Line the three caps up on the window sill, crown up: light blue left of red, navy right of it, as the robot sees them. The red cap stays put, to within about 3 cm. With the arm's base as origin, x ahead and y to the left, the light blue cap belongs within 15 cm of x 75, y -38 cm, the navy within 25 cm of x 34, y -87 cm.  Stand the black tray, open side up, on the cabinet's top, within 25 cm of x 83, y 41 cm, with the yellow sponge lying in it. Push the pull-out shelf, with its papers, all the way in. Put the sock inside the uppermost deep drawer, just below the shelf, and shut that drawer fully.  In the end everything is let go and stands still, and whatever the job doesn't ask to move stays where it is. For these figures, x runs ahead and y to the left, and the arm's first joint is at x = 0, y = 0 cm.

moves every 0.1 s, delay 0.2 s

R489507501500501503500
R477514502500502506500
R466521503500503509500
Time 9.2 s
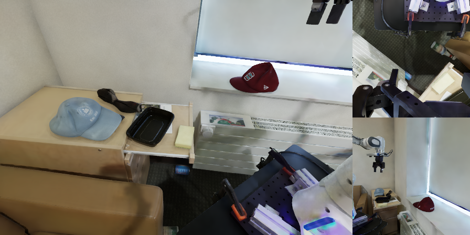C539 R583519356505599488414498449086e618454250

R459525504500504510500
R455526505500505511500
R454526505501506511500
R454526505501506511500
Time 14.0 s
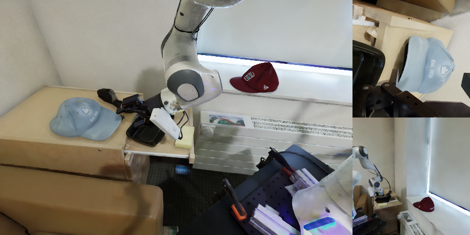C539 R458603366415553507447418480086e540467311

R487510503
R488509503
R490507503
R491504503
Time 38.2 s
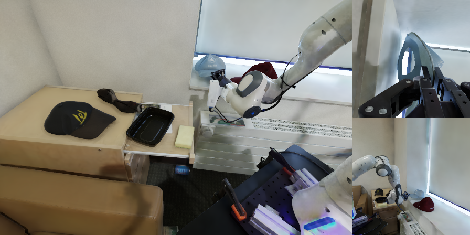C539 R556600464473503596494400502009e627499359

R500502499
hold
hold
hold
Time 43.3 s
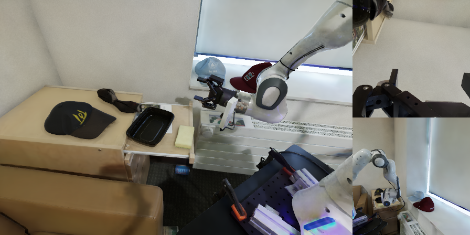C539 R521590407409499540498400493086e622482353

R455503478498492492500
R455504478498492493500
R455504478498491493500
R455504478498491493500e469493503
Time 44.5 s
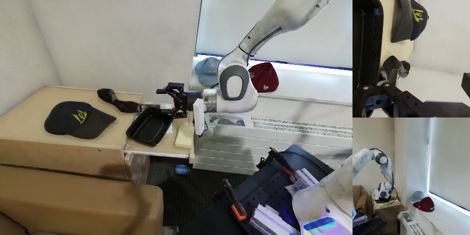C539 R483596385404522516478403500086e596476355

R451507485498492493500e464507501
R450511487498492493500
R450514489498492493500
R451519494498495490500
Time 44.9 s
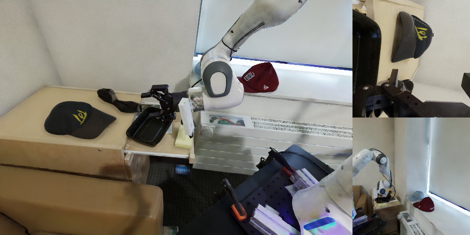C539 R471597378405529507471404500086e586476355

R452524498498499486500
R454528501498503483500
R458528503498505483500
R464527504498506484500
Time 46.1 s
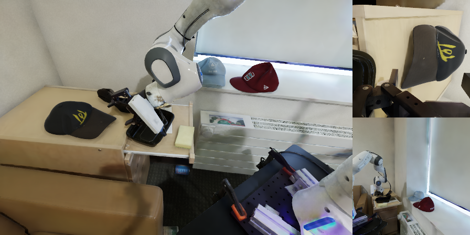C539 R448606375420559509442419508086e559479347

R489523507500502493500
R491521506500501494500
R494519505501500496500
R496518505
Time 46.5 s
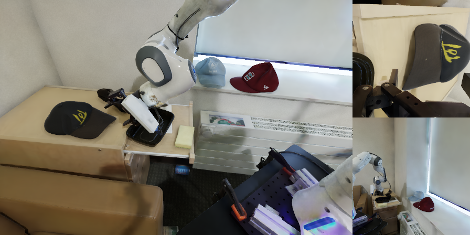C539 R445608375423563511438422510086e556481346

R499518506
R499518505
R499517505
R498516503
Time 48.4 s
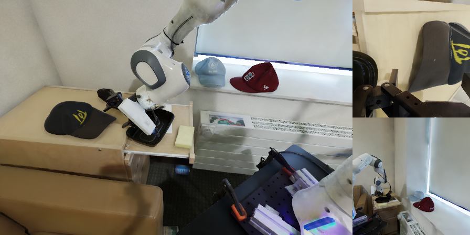C539 R444612377425565511436424509086e553486348

hold
hold
hold
hold
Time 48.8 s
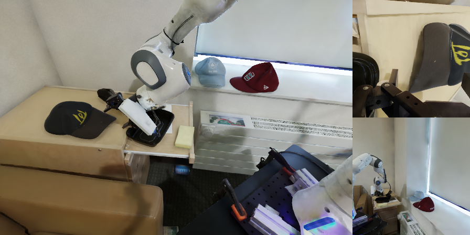C539 R445612376425565511436424508086e553485347

hold
R492505501
R484511501499502502500
R475516502500503502500
R467521503500503503500
R471521504501502502500
R471520506501501503500
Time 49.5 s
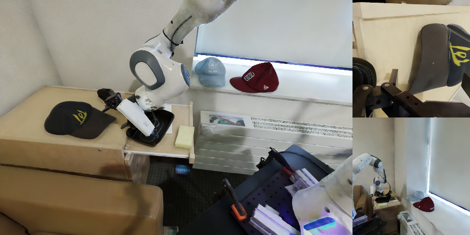C539 R442613376424564512437423511086e552486347

R473517509501501503500
R477514512501501503500e483522498
R478512512502501507500e487519499
R479510510503501510500
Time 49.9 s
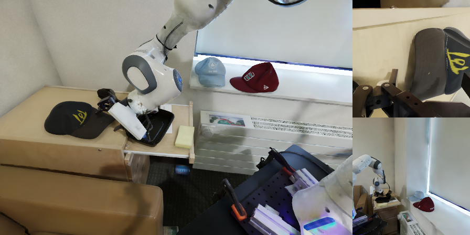C539 R435615375422562512439421511086e548490346

R481510507503500511500
R484511505502500510500
R487511504502500508500
R487510503502500508500
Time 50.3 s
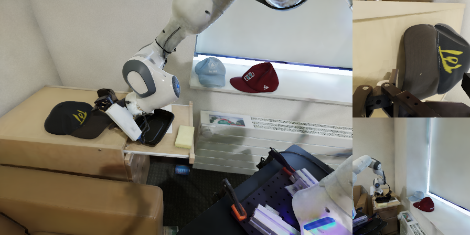C539 R430614377417553514447416510086e547492346

R487508504503499507500
R490508504503499505500
R494509504503499503500
R496510504502499502500
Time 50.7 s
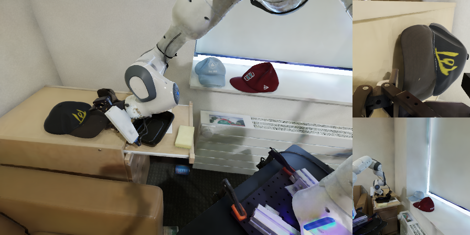C539 R427614377413547515454412510086e546494347

R496510504
R497510504
R497510504
R497510503
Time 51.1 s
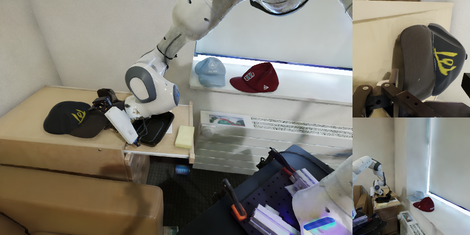C539 R427614378413547515454412510086e546495347

R497508503
R497505503
R497501502
R498499501
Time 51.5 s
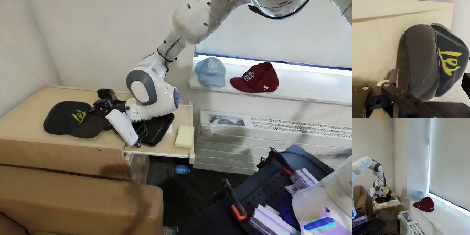C539 R427617378412546515455411508086e546496348

R499497499
R500498498
R500498497
R500498497
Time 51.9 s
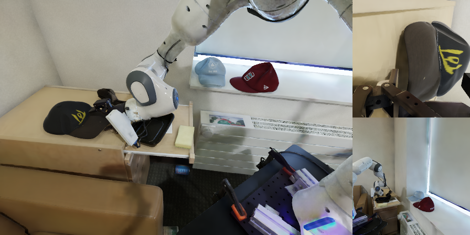C539 R426617379412545515455411508086e546497348

R500499497
R500499498
R501499498
R501499499
R501499499
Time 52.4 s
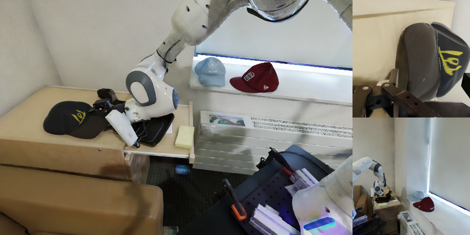C539 R426617379412545515455411508086e546497348

R501498500
R501499500
R502499500
R502499500
R501498500
R501498500
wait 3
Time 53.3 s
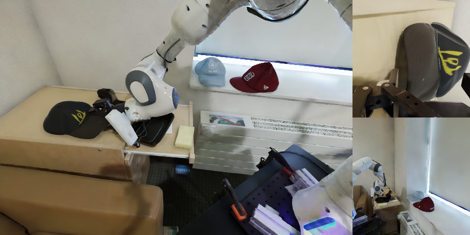C539 R426616379412546515455411507086e546497348

hold
hold
R501501499500500500460
R501500499500500500460
R501500499500500500460
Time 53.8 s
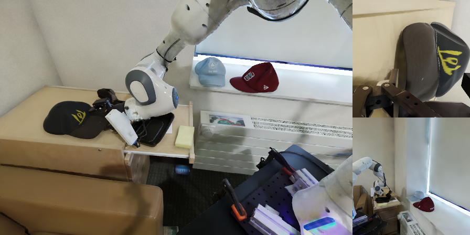C539 R426616379412546515455411507083e546497348

R500500500500501500460
R500499500500501500460
R500499501500501500460
R500499501500501500460
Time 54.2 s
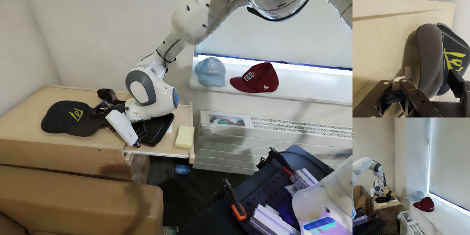C539 R427617378413546515454411508043e546497348

R500499501500500500468
R500499501500500500477
R501502500500500500482
R502505498500500500483
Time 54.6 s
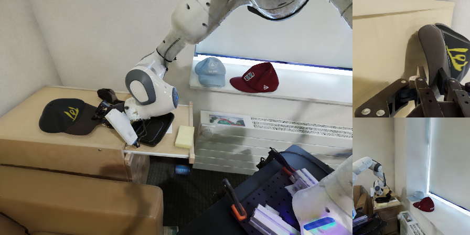C539 R426615379412546515455411508017e546497348

R502506498500500500485
R502506498500500500485
R502506499500500499485
R502505500
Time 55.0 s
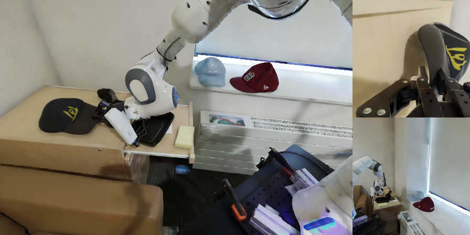C539 R426615379412545515455411508015e546496347

R502505500
R501505500
R501504501
R501497501501500505490
R501489501502500510490
R500479501504500517490
R500469501505500522490
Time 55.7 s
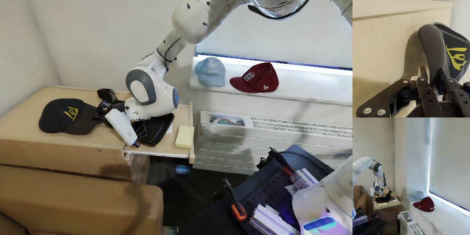C539 R426615378411543515458410508014e546496348

R501460502505500522487
R501453501504499521489
R500439500504499519492
R500426499503498517494
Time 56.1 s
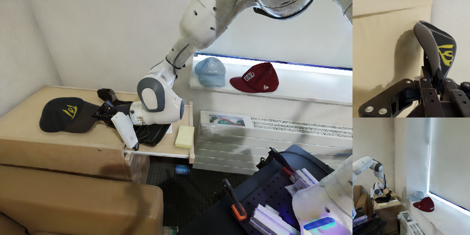C539 R427609379405525518476403505007e550495350

R501415498503498515500e523456492
R503407497504498514500e523448486
R502423496503497511500
R502442495501498508500
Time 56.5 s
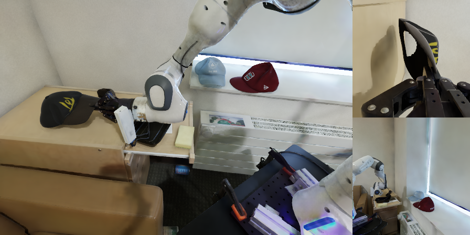C539 R427595380402511519489401502001e555491351

R501461496500498506500
R500471497499499506500
R498476499499499506500
R497476500499499506500
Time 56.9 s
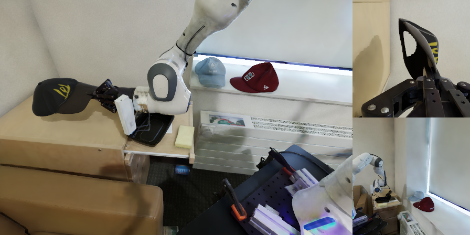C539 R428586378402509518491400500001e557484349

R497478501500499505500
R498483500500499503500
R499490499
R500496498
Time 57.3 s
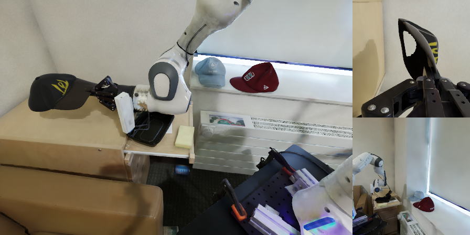C539 R427581379402504518496400501001e558483349

R500500498
R500502499
R500503500
R499502501
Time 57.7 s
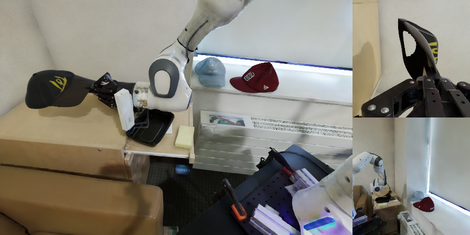C539 R427579378402504517496400501001e559482349

R499502501
R499502501
R499502501
R499502501
R499502501
R499502501
R499502501
R499502501
R499502501
R499502501
R499502501
R499501502
R499500502
R499500502
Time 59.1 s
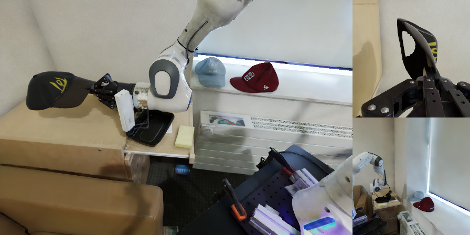C539 R428580378402504517496400501001e559482349

R499500502
hold
hold
hold
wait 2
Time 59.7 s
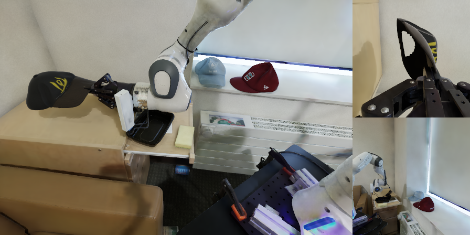C539 R427580379402504517496400501001e559482349

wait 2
R515497501
R529494502500502500500
R540492502
R551489500499503500500
R557485497499503500500
R559482495
R559481493500502499500
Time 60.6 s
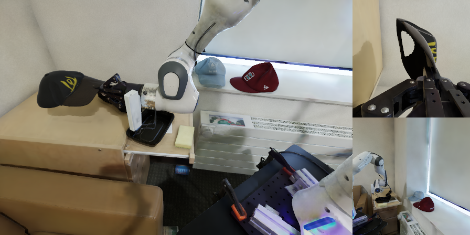C539 R437580382402502521498400502001e564479350

R559480492500502499500
R559480491499503499500
R559481491e522460472
R559481491499502499500
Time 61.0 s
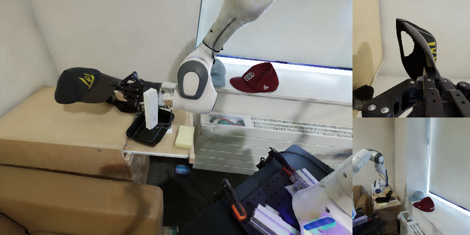C539 R452577383403502524499400502001e571473348

R559481492498502499500
R559481493498502499500
R559481493497502500500
R559481494497503500500
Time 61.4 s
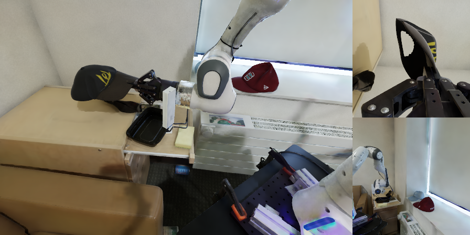C539 R466575384404501527499400501001e577466344

R559482494497503500500
R559482493498503500500
R558482493498503500500
R558482493497503500500
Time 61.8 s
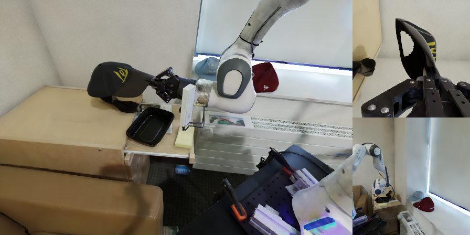C539 R481572385405501531500400502001e583461340

R558482494497503500500
R557482494497503500500
R557483494497503500500
R557483494497503500500
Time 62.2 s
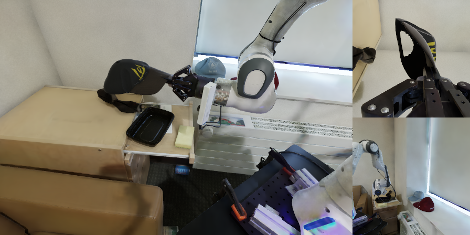C539 R496569386406500534501400503001e588456335

R556484494498503500500
R556484494498503500500
R556484494497504500500
R555484494497504500500
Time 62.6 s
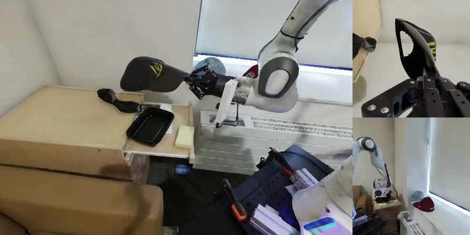C539 R511566387407500536501400503001e593452329

R555485494497504500500
R554485494497504501500
R554485495497504501500
R554486495498504501500
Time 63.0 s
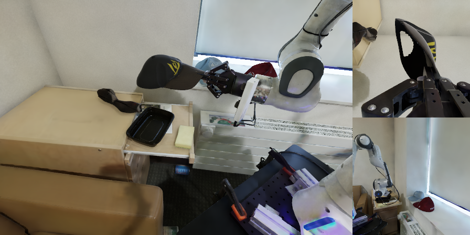C539 R526564387408501540501400504001e597450325

R553487495498504501500
R552487495497504501500
R552488496497507501500
R551487496498509501500
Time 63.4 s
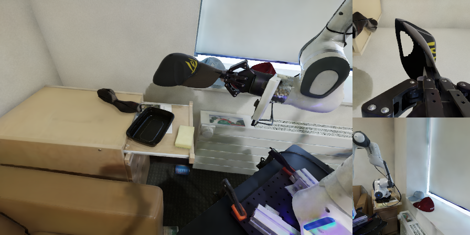C539 R542563388410500543502400504001e602448321

R551487496498510501500
R550487495498511501500
R551488495498512501500
R550488495498512501500
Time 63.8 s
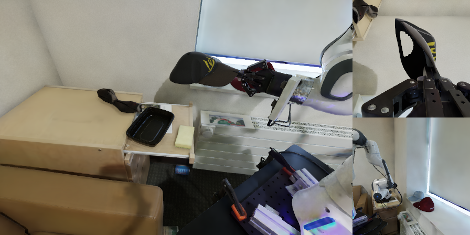C539 R557561389414501550502400505001e606447318

R550488495498512502500
R550488496499513502500
R549489496499513502500
R549489496499513502500
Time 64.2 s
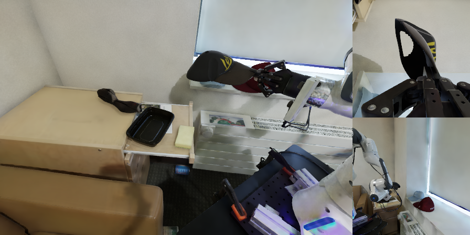C539 R572560390420501560503400505001e609446314

R549490496499512502500
R549490496499512502500
R549490497499512502500
R550490498499512502500
